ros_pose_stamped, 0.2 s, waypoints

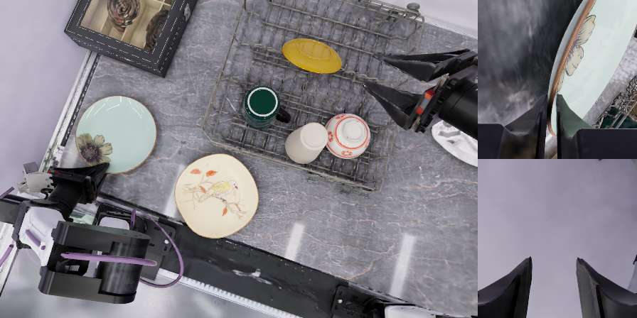R 374 -43 421, 43 79 -45, -65 -8 -76, 39. L 117 424 34, 72 12 -68, 69 2 73, 6. Camera 149 86 878, 11 4 -99, 32 -95 0
right_pose: {position: {x: 0.3737, y: -0.0428, z: 0.4210}, orientation: {x: -0.735, y: 0.428, z: 0.015, w: 0.526}}
right_gripper: {position: 0.0393}
left_pose: {position: {x: 0.1165, y: 0.4242, z: 0.0339}, orientation: {x: 0.623, y: 0.674, z: 0.316, w: 0.242}}
left_gripper: {position: 0.0061}

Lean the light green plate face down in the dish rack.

right_pose: {position: {x: 0.3738, y: -0.0429, z: 0.4210}, orientation: {x: -0.735, y: 0.429, z: 0.015, w: 0.526}}
right_gripper: {position: 0.0399}
left_pose: {position: {x: 0.1160, y: 0.4189, z: 0.0751}, orientation: {x: 0.623, y: 0.675, z: 0.305, w: 0.249}}
left_gripper: {position: 0.0000}
